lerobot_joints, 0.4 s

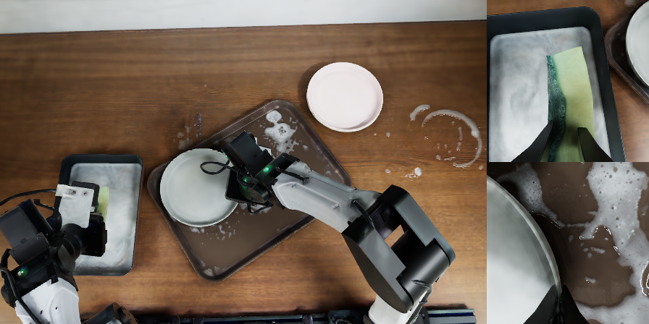R joints 40 108 63 -27 -6 52, 291 19 23, 17 28 -94, -14 -94 -31, 4. L joints 32 51 31 -40 23 35, 220 306 110, 58 -9 -81, -14 -99 1, 17. Camera 32 21 894, 35 -1 -93, -3 -100 0
{"right_j1.pos": 39.7, "right_j2.pos": 107.6, "right_j3.pos": 63.0, "right_j4.pos": -27.2, "right_j5.pos": -5.6, "right_j6.pos": 52.3, "right_grip.pos": 4, "left_j1.pos": 32.0, "left_j2.pos": 50.8, "left_j3.pos": 30.9, "left_j4.pos": -40.4, "left_j5.pos": 23.2, "left_j6.pos": 34.7, "left_grip.pos": 18}

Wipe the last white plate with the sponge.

{"right_j1.pos": 39.7, "right_j2.pos": 107.6, "right_j3.pos": 63.0, "right_j4.pos": -27.2, "right_j5.pos": -5.6, "right_j6.pos": 52.3, "right_grip.pos": 0, "left_j1.pos": 32.1, "left_j2.pos": 50.2, "left_j3.pos": 31.4, "left_j4.pos": -40.8, "left_j5.pos": 23.4, "left_j6.pos": 34.7, "left_grip.pos": 0}
